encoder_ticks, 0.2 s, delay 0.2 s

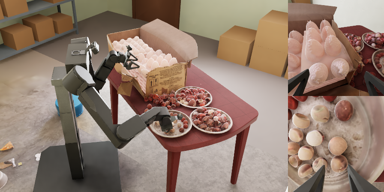R joints -44 39 57 -88 -77 -30 65, 487 -200 39, 19 31 -93, 12 -95 -30, 40. L joints 6 -8 6 142 9 2 -80, 360 240 264, 93 1 -37, 0 -100 -1, 99. Camera 172 -1542 1217, 11 82 -56, 99 -13 0
1542,2495,2701,1047,1170,1704,2789,40,2113,1959,2114,3667,2152,2072,1137,99

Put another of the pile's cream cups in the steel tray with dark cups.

1481,2455,2712,1009,1182,1644,2839,35,2113,1959,2114,3667,2152,2072,1137,99
